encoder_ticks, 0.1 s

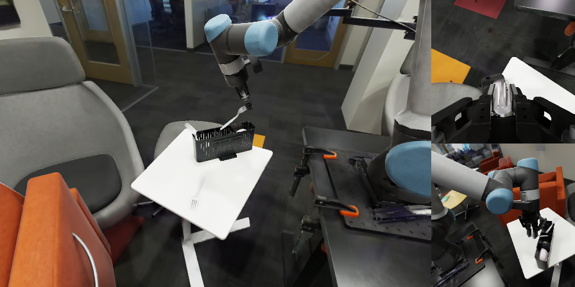R joints -214 -70 114 -124 -115 -228, 419 -246 233, -37 -26 -89, -31 94 -15, 20. Camera 411 476 593, 13 -78 -61, -98 -18 2
-386,1253,3348,637,738,-546,20

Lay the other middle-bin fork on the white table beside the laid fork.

-387,1236,3341,659,737,-547,0
